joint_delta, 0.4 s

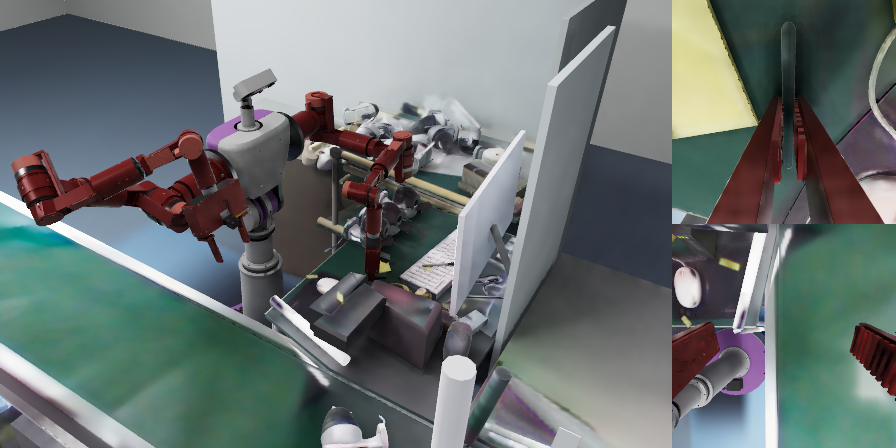R joints 80 32 -32 -115 126 97 50, 288 -413 298, 32 1 -95, 0 -100 -1, 92. L joints -4 95 3 -75 -95 88 -110, 471 -7 12, 0 0 -100, 51 -86 0, 6. Camera 1208 -1304 1229, -46 69 -56, 83 56 0

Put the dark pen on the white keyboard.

L456493470534472543532494
